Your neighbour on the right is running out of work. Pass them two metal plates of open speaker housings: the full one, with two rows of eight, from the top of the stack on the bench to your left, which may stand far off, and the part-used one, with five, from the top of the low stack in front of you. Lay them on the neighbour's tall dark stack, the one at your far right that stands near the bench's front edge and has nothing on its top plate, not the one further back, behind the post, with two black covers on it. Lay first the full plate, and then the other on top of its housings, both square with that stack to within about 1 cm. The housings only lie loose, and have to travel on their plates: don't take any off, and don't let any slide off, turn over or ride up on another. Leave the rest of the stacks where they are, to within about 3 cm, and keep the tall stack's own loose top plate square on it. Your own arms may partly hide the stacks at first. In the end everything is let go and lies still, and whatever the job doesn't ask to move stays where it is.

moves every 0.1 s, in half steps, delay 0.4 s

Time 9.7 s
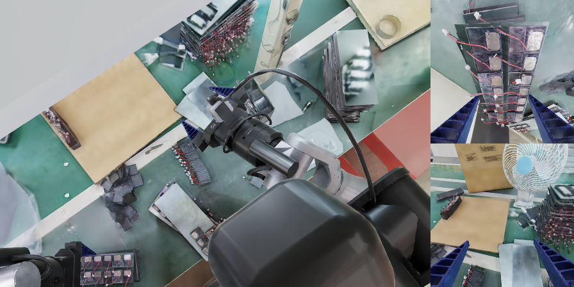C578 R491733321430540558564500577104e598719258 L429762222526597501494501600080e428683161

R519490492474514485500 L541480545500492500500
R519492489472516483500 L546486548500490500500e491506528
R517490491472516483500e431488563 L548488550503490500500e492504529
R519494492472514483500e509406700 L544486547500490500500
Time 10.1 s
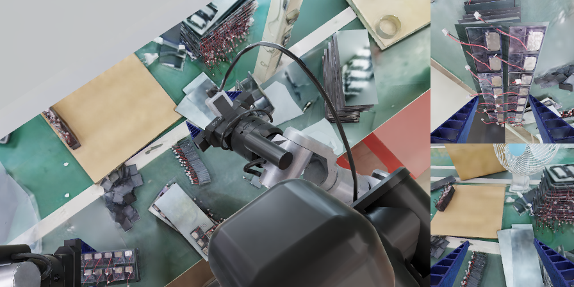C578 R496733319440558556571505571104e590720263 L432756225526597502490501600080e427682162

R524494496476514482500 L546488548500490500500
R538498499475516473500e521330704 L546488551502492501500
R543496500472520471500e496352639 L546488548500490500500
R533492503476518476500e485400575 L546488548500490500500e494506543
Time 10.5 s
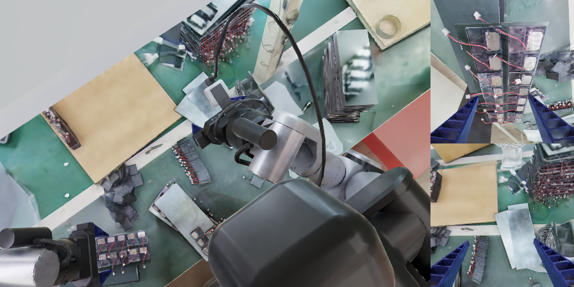C578 R500732316454575547579511561104e577717277 L441753235526597504481501598080e425683167

R524494496475514480500 L546488548502490501500e494502546
R522498494474514482500 L546488551502490501500
R522496494474516482500 L548488550501490498500
R523496493474516482500e491456521 L546486548500490500500
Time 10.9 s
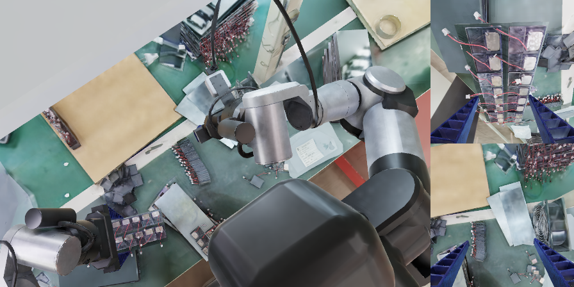C578 R506732313472590534587509549104e580692310 L451750245525597506473501596080e425688176

R522498492474516482500 L545486550502490501500
R522498492472518483500 L546486551502492501500e501496557
R508498486476526489500e494474511 L546488548500490500500e501490557
R497498488484532495500e498474509 L546488548500490500500
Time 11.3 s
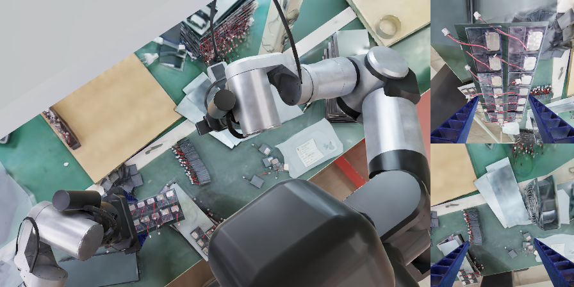C578 R511732311488598517592505538104e577682316 L461748256525597509464501593080e425689187

R490500487488532499500 L546488548502490501500
R485500486490534503500 L545488550502490501500
R481500482492536504500 L545488550500490500500
R482500481492536504500e508478506 L545488550500488500500e515484559
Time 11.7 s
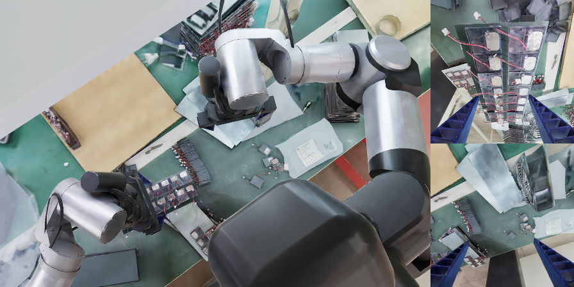C578 R514731308499600500598501521104e575677318 L470745266524597511456501590080e427690199

R482500481489534504500e513468510 L542490548500488500500e513478555
R485500486493534502500 L540490544500492500500
R485500483493534502500 L533492536500492500500
R484500482492534504500 L525492530502492501500
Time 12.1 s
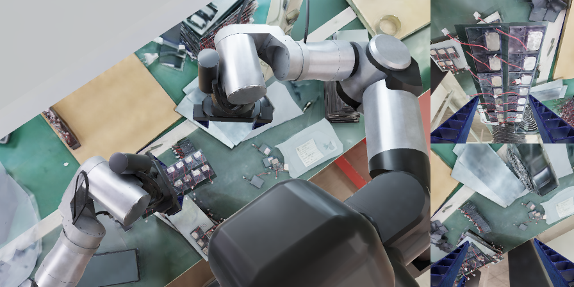C578 R511731305497600494600503494104e575676318 L480742276523597513448500586080e431691211

R481500482492534504500e510484503 L517496521
R484500482492534504500e512480504 L512498514e501480518
R485498486492534504500 L502500507e493476512
R485500481490534503500
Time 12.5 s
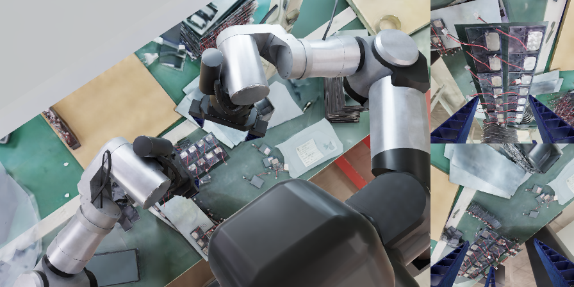C578 R508731302493599490594504467104e577672319 L488740284522596515442501582080e434688220

R484500482490534503500
R482500484492534504500
R479508478492534504500
R474516475492532504500
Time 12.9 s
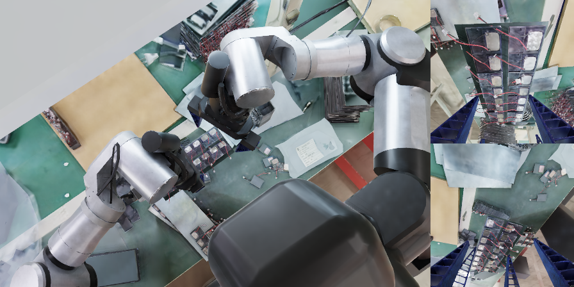C578 R505731299487598486582503443104e580671319 L490739287521596516441500581080e434686223

R483512479495516504500 Le495486504
R489516484 Le494484505
R487520487498502499500
R488522486
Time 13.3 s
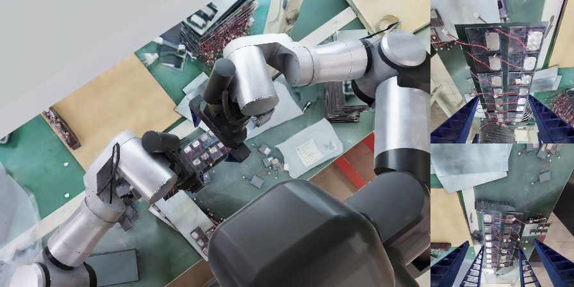C578 R500732296481597485564501423104e580673319 L489739287521597515441500581080e434685223

R489516491
R491512493
R493510492
R493510492
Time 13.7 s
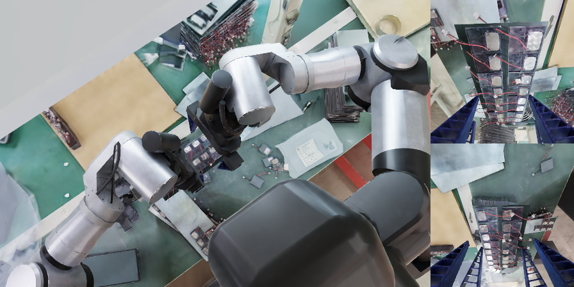C578 R498736293480597485560500420104e579676318 L489739287521597516441500581080e434684223

R493510492
R493510492
R493510492499502502500
R496506495
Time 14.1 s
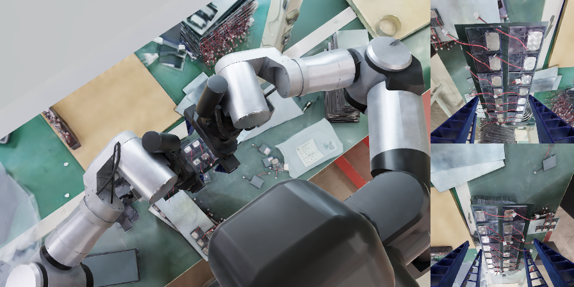C578 R496738293480597485560500420104e577678318 L489739287521596515441500581080e433684223

R499502494
R498500496
R498500496
R498500496
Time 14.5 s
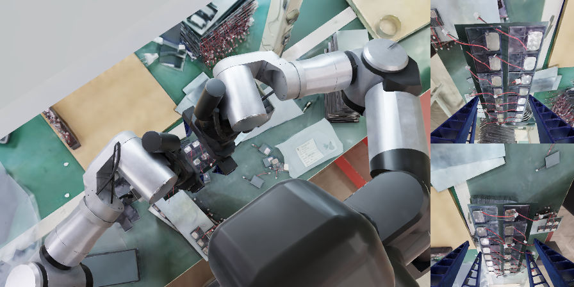C578 R495740292479597485559500419104e577679317 L489739287521596516441500581080e433684223

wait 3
R501500498500500500491
R501500498500500500491
R500500500500500500491
R500500500500500500495
hold
hold
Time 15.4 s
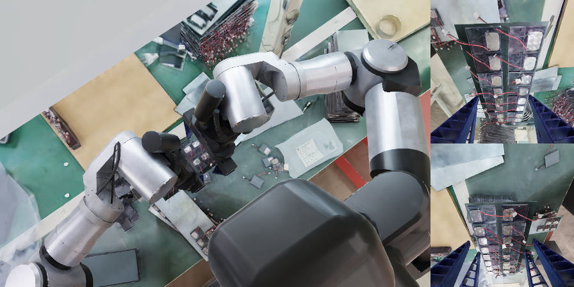C578 R495740291479597485559500419098e577679317 L489739287521596516441500581080e433684223

hold
hold
hold
hold
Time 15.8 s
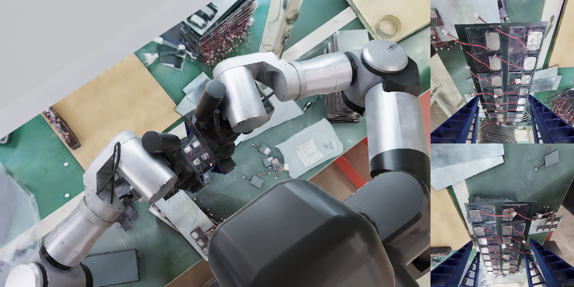C578 R495740291479597485559500419092e577679317 L489739287521596516441500581080e433684223

R500500500500500500479
R500500500500500500479
R500500500500500500489
R500500500500500500492
R500500500500500500492
R500500500500500500492
hold
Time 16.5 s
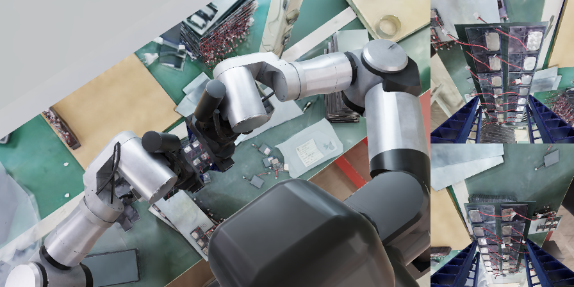C578 R495740291479597485559500419079e577679317 L489739287521596516441500581080e433684223

hold
hold
hold
L501500498500498500519
L501500498500498500519
L500500500499500502511
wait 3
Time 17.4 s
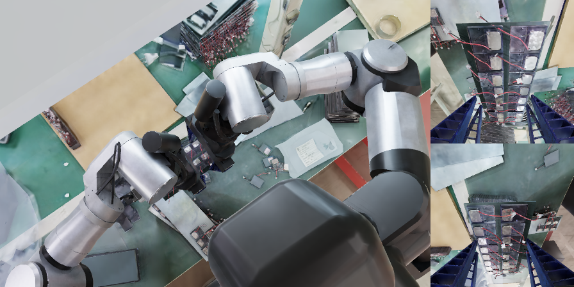C578 R495740291479597485559500419079e577679317 L490739287521596516441500581092e433684224

hold
L498478499500500500506
L497456498500500500506
R514500505500498500490 L494446501
R527498511500496500490 L496450499
R548494520500492500490 L496468495501506498500
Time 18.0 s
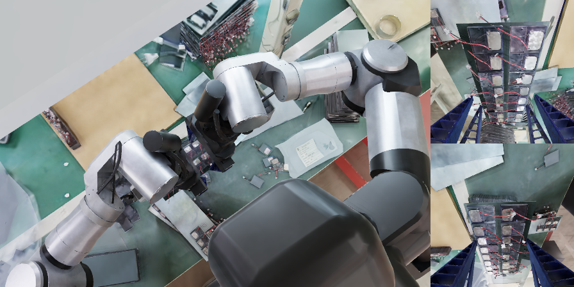C578 R495740291479597485559500419079e577679317 L490739287521597515441500581097e434684224

R561490522500490500490 L499484492503512500500e485474496
R554492522500492500490 L497492490502510501500e488474496
R552492521500490500490 L498488486502516501500
R563492524500490500490 L502486481500520500500
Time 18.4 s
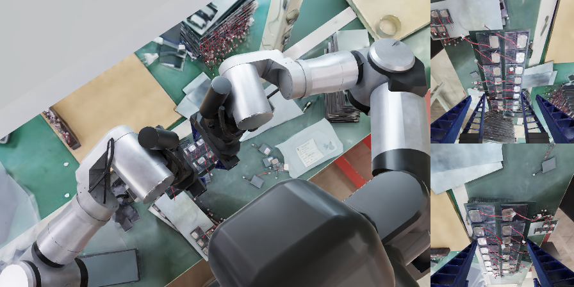C578 R499740293480597484561500421079e581678317 L489730286521597515442500581103e432679225

R568492527500492500490 L501482483502522501500
R542496515 L500488490502514501500
R541494516502494501490 L500490487502514501500
R556492519502488501490 L500488480502522501500e488476493
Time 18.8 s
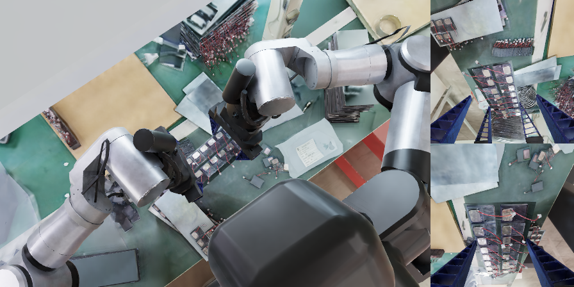C578 R511738297481597482568500426079e592673316 L489727283523597513451499587103e430675224

R568492527501490498490e554472479 L499486479503524500500e486472492
R542494515e531488486 L499492489502514501500
R542496518500496500490 L500508487500514500500
R557492521500490500490 L503518480500522500500
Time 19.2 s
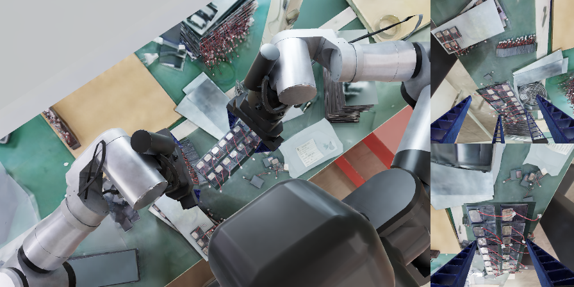C578 R522737301482597481572500431079e602668314 L489725280524597511463498593103e429674224

R568492527501492498490 L501524476500522500500
R541494516 L501514486500514500500
R542496518498494499490 L499520484500514500500
R557492521499490502490 L500530480502522501500
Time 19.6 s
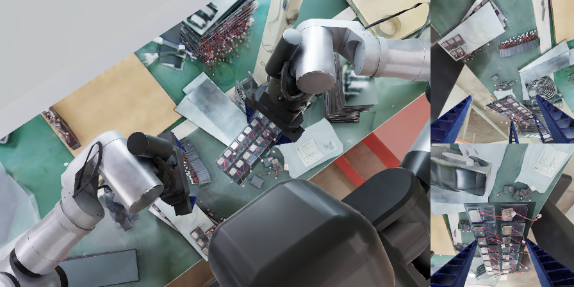C578 R533735305483597480577500436079e611663310 L489725277524597509477497597103e427671222

R569492531501492498490 L501538476502524501500
R544496519 L501522486500514500500
R538496522500494500490 L499522484500514500500
R553494529500486500490 L499530482502520501500
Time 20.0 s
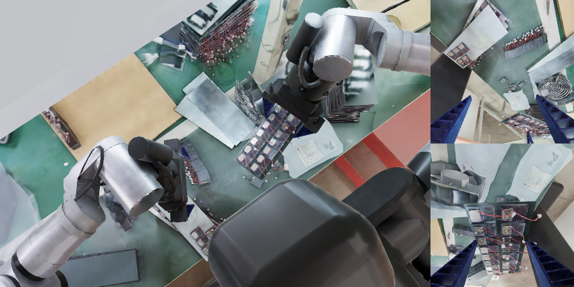C578 R544734308484596479581500441079e617655307 L489729273525597506491496600103e427673220

R565494540501486498490 L500538477500522500500
R540496524498492499490 L501522486500514500500
R537498531500490497490 L499524484500514500500
R542498543500480500490 L500532480503522500500
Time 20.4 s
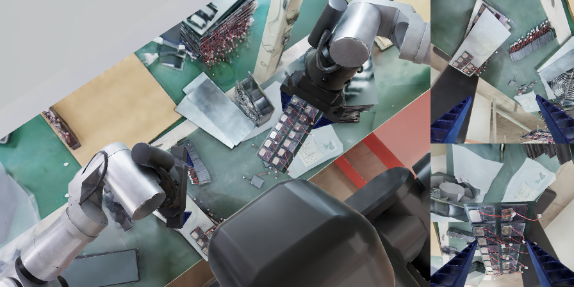C578 R554733313486596478585500447079e621647303 L490735269525597504506495600103e427676219

R545496553502480501490 L501538476500524500500
R543498556500478500490 L501538476500526500500
R539498561500474500490 L501542476502528501500
R526498551500480500490 L500536477502522501500
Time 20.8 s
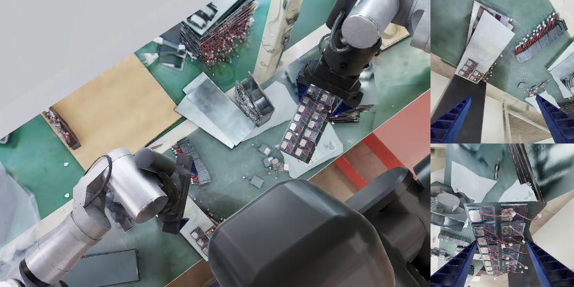C578 R564732320489597476590499457079e621645303 L490741266525597501520494598103e427678217

R528498552500480500490 L503534477500522500500
R534500557500474500490 L502538474500528500500
R528498549502480501490 L503536477500522500500
R529498548502482501490 L502534478502520501500
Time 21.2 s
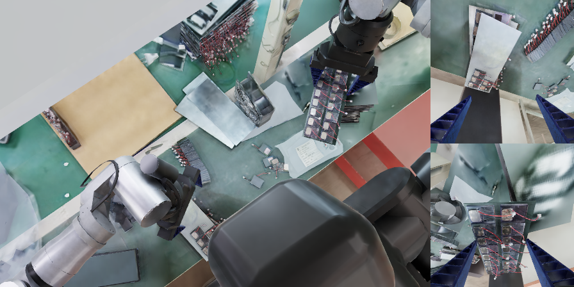C578 R573732330493597475596500473079e619652305 L490748261525597498537493593103e427681215

R533502549500480500490 L502532478502522501500
R527502544498484499490 L503528480500520500500
R521500534500488500490e470490519 L503522487500514500500
R518502526500494500490e480484512 L501518488500512500500
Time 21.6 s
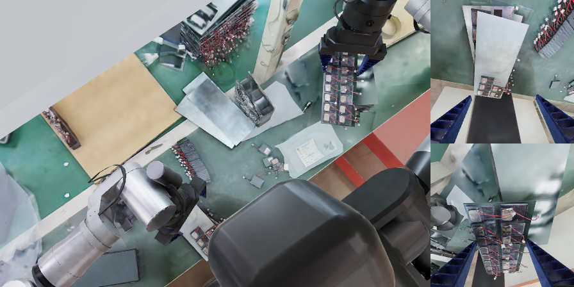C578 R580732342498597475600500492079e613658310 L490756256523597494555492583103e428684214

R524504521 L502516491500510500500
R516506515500498500490 L501514493500506500500
R511504511 L502510494501506498500
R508502509 L501508496
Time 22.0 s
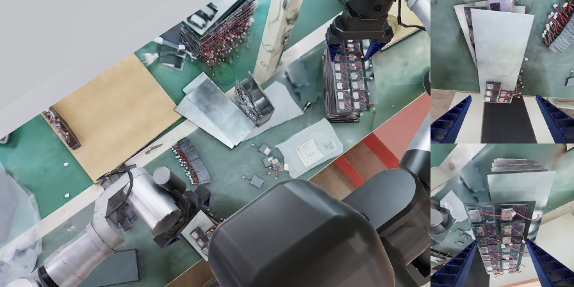C578 R585733350501597474600500504079e607659313 L490761253522597492566492575103e429686214

R509502507 L498508496500504500500
R509502507500498500490e491488505 L498506496
R508502506e491488505 L500506497500504500500
R513500510 L501508496
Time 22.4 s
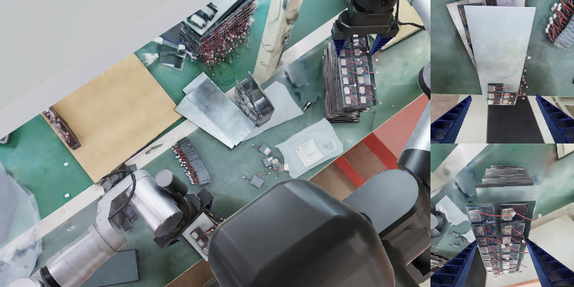C578 R589734353502597475600500505079e604659315 L490764251522597491570491571103e429687213

R507500508 L500506497
hold
hold
hold
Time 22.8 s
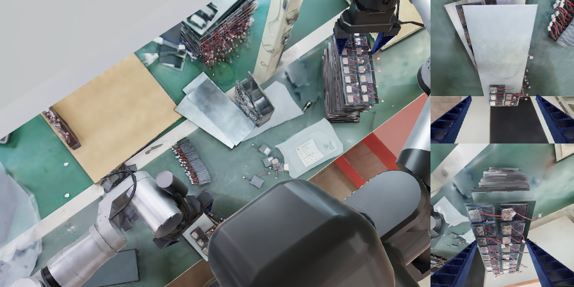C578 R591735354502597475600500506079e603658315 L490765251521597491572491569103e429687213

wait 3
R503506500
R504512501
R504512501
R503510500
R503512500
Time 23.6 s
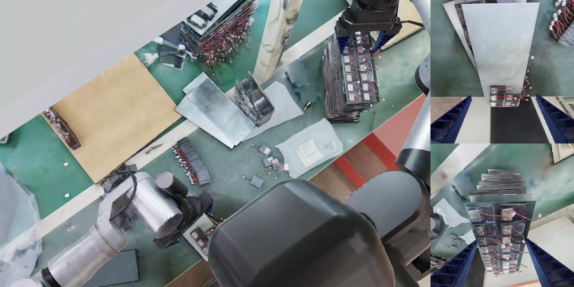C578 R591735355502597475600500506079e602658316 L490765250521597491572491569103e429687213

R503512500
R503510500
R500508500
R500508500e496490502
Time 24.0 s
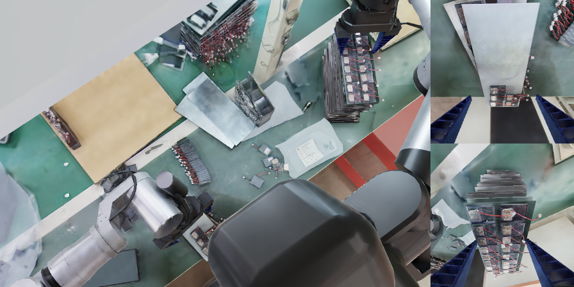C578 R591737355502597475600500506079e602659316 L490765250521597491572491569103e429687213

R500510500e496490502
R500500500
hold
R500498500
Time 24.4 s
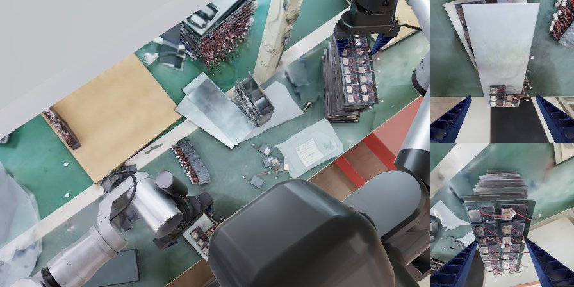C578 R591739355502597475600500506080e601660316 L490765250521597491572491569103e429687213

hold
hold
R500500500500500500519 L501508498500502500495
R500500500500500500519 L503516500500502500495
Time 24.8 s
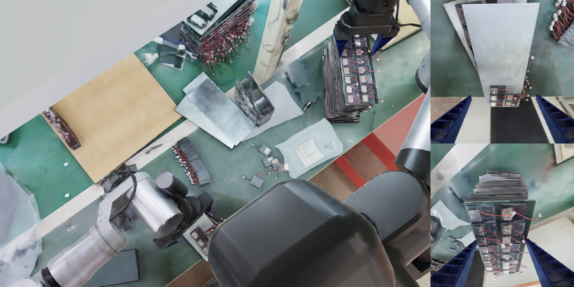C578 R591739355502597475600500506080e601658316 L490765250521597491572491569103e429687213

R499492502500500500514 L503526500499502502490
R499484502 L503532500500500500492
R502488501 L503522500
R502484501 L501512498
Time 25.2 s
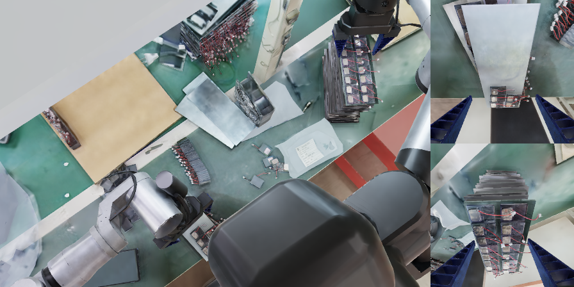C578 R591739355502597474600500506090e601658316 L490766250521597490572491569100e429688213

R500480500 L502508501
R499480502 L503510500
R497484500 L503508500
R499486502e500480500 L503506500
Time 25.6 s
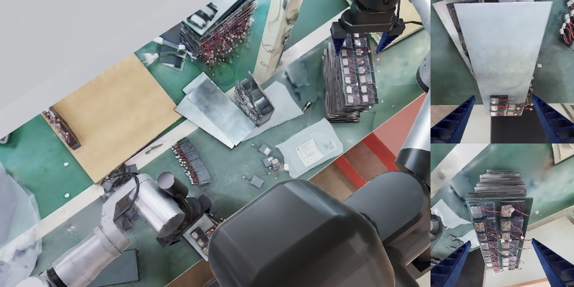C578 R592736355502597474600499506098e601657316 L490771250521597490572491569091e431690212

R500490500e500482500
R506492502501500498505
R500492500500500500505
R500488500
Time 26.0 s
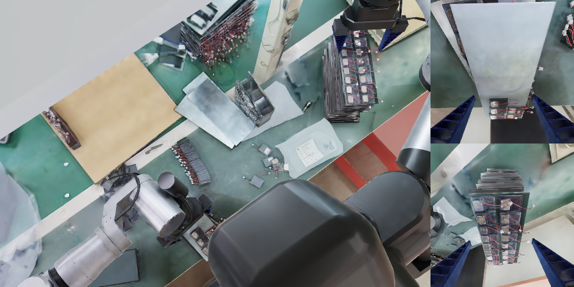C578 R591733355502597474600500506098e602655316 L490773250521597490572491569091e431690212

R500490500
R500496500
hold
hold
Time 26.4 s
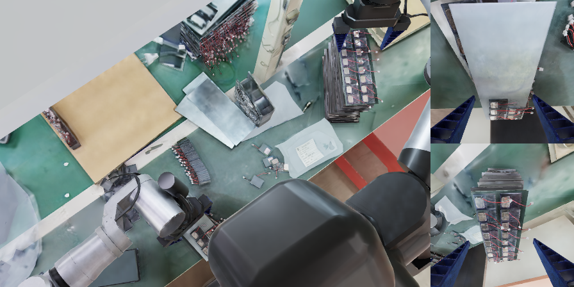C578 R591731355502597474600500506102e602653316 L490773250521597490572491569091e431691212

hold
L500500500500500500480
L500500500500500500480
L500498500500500500489
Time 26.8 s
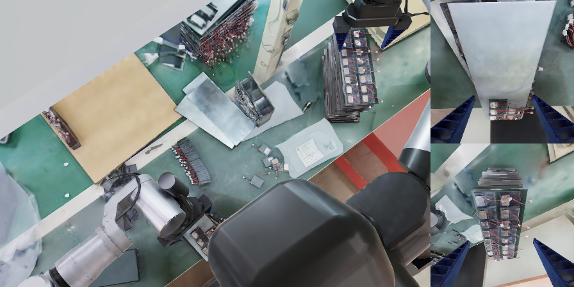C578 R591730355502597474600500506102e602652316 L490773250521597490572491569091e431691212

L500494500500500500493
L500492500500500500493
L499490502500500500493
L499492502
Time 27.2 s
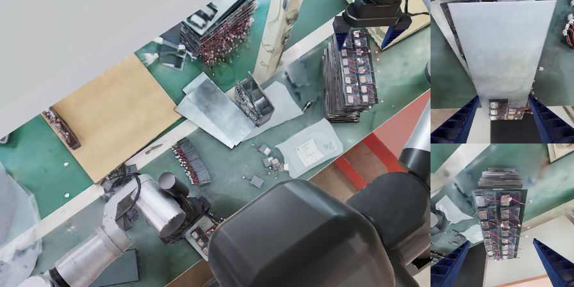C578 R591730355502597474600500506102e602652316 L490773250521597490572491569079e431691212

L499496502
hold
hold
hold
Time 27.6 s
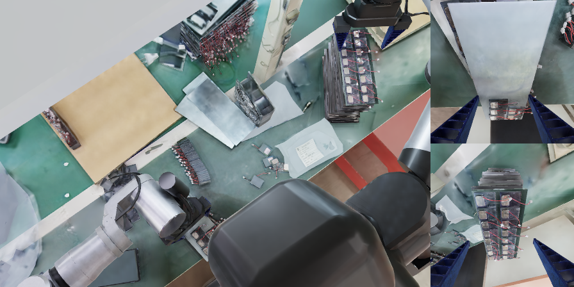C578 R591730355502597474600500506102e602652316 L491772250521597490572491568079e431690213

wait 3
R493500492500502500500 L500484500500500500507
R487500485500506500500 L500468500
R474500472500510500500 L501458516500486500500
R464500459500514500500 L501456528497472500500
R457500448500514500500 L500466533498470499500
R455502444500514500500 L501478531500470500500
R463502456499510502500 L500486523500476500500
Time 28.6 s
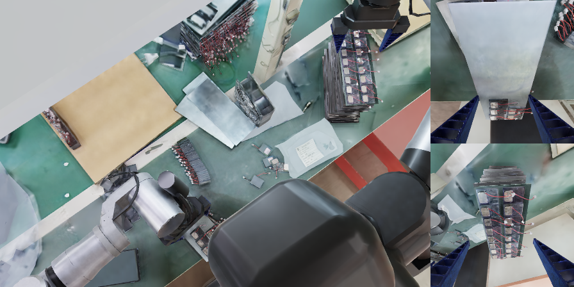C578 R589730353501597474600500502102e605651315 L491768251521597490571491570079e430688213

R464500455499512502500 L502484524498478499500
R458500450500518500500 L502482527498472499500
R463500456498512499500 L503484525500476500500e504510501
R463502456500510500500 L502484524498478499500e507510501
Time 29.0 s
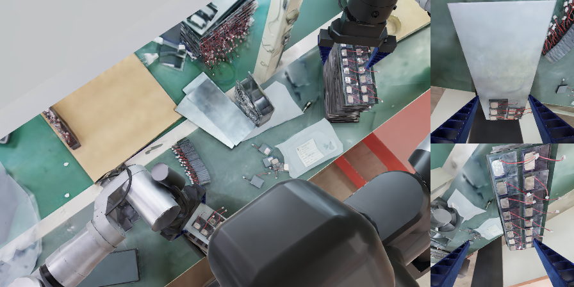C578 R580730343497597475599500489102e611646311 L491761256523597494554493584079e430687214

R457500451500516500500 L505484526498474499500
R463500453500512500500 L502486524498476499500
R460500456500512500500 L502484524498476499500
R454500452500516500500 L501482528498472499500
